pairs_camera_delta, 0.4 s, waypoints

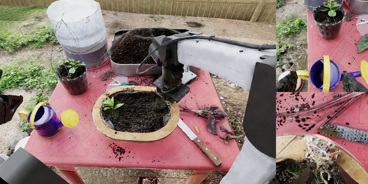R 117 28 598, 12 54 83, 67 57 -47, 23. L -349 16 447, 7 -25 97, 98 19 -2, 54. Camera 574, -1 -68 -73

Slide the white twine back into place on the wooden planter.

R: position x=-3 y=-10 z=+7 rotation rx=+2.4 ry=+0.8 rz=+6.4 grip=-4 | L: position x=+0 y=+0 z=+0 rotation rx=+0.0 ry=+0.0 rz=+0.0 grip=+1
